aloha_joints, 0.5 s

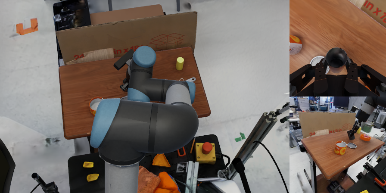R joints -194 -60 108 -147 -77 -53, 643 40 70, 21 18 -96, 64 -76 0, 40. Camera -124 81 1364, 48 -6 -88, -13 -99 0
[-3.378, -1.051, 1.877, -2.568, -1.344, -0.917, 0.47]

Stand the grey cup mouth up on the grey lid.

[-3.519, -1.044, 2.106, -3.007, -0.972, -0.964, 0.28]
